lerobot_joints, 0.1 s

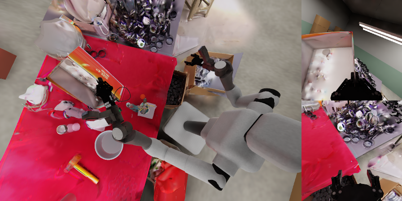R joints -8 12 16 -127 10 66 5, 455 -349 195, 80 -8 -59, -11 -99 -1, 70. L joints -56 17 5 -73 -56 41 -7, 719 200 556, 86 -49 15, -50 -71 49, 3. Camera 425 195 1119, 8 -11 -99, -80 -60 0
{"right_j1.pos": -8.0, "right_j2.pos": 12.5, "right_j3.pos": 15.9, "right_j4.pos": -126.5, "right_j5.pos": 9.7, "right_j6.pos": 65.6, "right_j7.pos": 4.7, "right_grip.pos": 100, "left_j1.pos": -56.3, "left_j2.pos": 16.9, "left_j3.pos": 4.5, "left_j4.pos": -73.4, "left_j5.pos": -55.8, "left_j6.pos": 40.8, "left_j7.pos": -7.4, "left_grip.pos": 5}

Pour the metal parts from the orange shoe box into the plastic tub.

{"right_j1.pos": -8.0, "right_j2.pos": 12.5, "right_j3.pos": 15.9, "right_j4.pos": -126.5, "right_j5.pos": 9.7, "right_j6.pos": 65.6, "right_j7.pos": 4.7, "right_grip.pos": 100, "left_j1.pos": -52.5, "left_j2.pos": 21.0, "left_j3.pos": 2.2, "left_j4.pos": -72.0, "left_j5.pos": -54.6, "left_j6.pos": 37.3, "left_j7.pos": -9.7, "left_grip.pos": 0}
